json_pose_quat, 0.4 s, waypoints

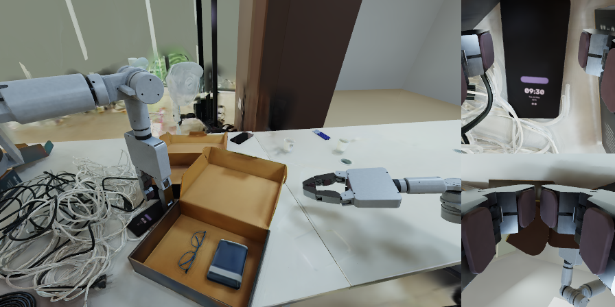R 623 -319 91, 27 92 -30, -96 26 -6, 20. L 588 231 41, 0 0 -100, -61 -79 0, 102. Base. Camera 54 -5 609, 84 -4 -54, -2 -100 3
{"right": {"position": [0.623, -0.319, 0.091], "rotation": [0.485, -0.502, 0.630, 0.339], "gripper": 0.020}, "left": {"position": [0.588, 0.231, 0.041], "rotation": [0.001, -0.946, 0.323, -0.002], "gripper": 0.102}, "base": [0.000, 0.000, 0.000]}

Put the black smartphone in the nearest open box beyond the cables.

{"right": {"position": [0.623, -0.318, 0.090]}, "left": {"position": [0.588, 0.231, 0.017], "rotation": [0.000, -0.947, 0.322, -0.003], "gripper": 0.101}}
